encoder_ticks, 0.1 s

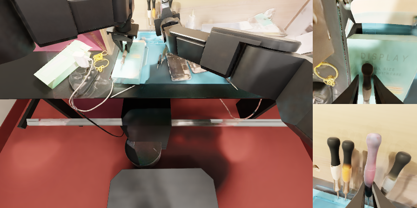R joints -65 1 83 -41 -67 -31 -3, 853 -9 85, 98 16 -15, 18 -97 15, 11. L joints 80 -18 -96 62 88 41 -80, 687 146 50, 0 11 -99, -8 -99 -11, 23. Torso joints 120. Base. Camera 219 26 419, 50 0 -86, -1 -100 -1
1311,2064,2989,1587,1284,1698,2010,11,2960,1847,956,2752,3051,2516,1139,23,120,0,0,2048

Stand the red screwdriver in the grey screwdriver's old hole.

1311,2060,2988,1601,1283,1706,2004,0,2993,1849,905,2753,3116,2516,1162,29,120,0,0,2048
